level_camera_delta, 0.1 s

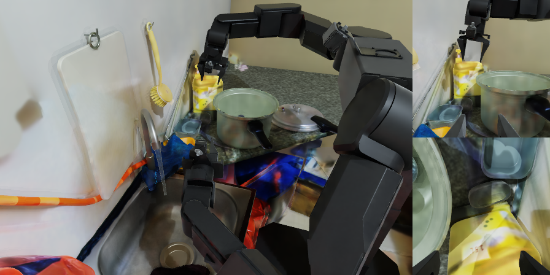R 16 430 1026, -14 99 8, -96 -16 21, 62. L 0 437 611, 11 -25 96, 99 -1 -12, 24. Camera 656, 0 57 82, 100 0 0

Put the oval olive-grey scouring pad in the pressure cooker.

R472509517508504494501 L500500500500500500501
